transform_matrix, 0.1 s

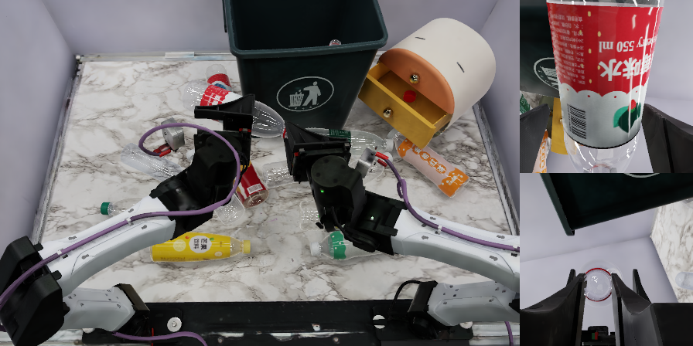R 292 -30 296, 98 14 -16, -17 8 -98, 25. L 333 61 292, 98 -6 -16, 16 -7 98, 87. Camera -168 36 974, 48 0 -87, -1 -100 0
right matrix: 0.122 -0.167 0.978 0.292 -0.988 0.078 0.137 -0.030 -0.099 -0.983 -0.155 0.296; gripper: 0.025
left matrix: 0.075 0.159 0.984 0.333 0.996 -0.069 -0.064 0.061 0.057 0.985 -0.164 0.292; gripper: 0.087

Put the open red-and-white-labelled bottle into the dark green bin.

right matrix: 0.149 -0.162 0.975 0.311 -0.985 0.067 0.161 -0.038 -0.092 -0.984 -0.150 0.292; gripper: 0.010
left matrix: 0.075 0.159 0.984 0.315 0.995 -0.070 -0.065 0.073 0.059 0.985 -0.164 0.294
